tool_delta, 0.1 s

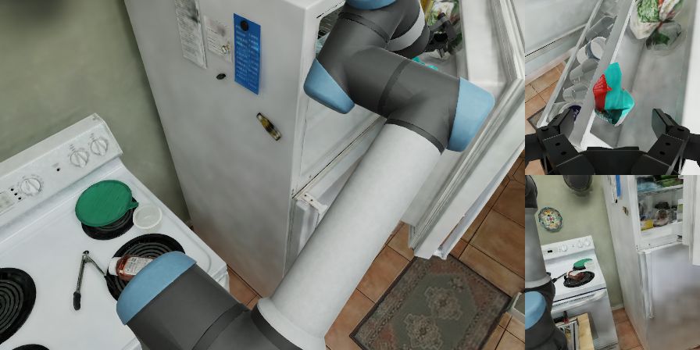R 291 390 583, 54 72 44, 77 -63 7, 80. Camera 1065, 0 78 63, 100 -1 0

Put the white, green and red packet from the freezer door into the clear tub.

R499500541498505493495
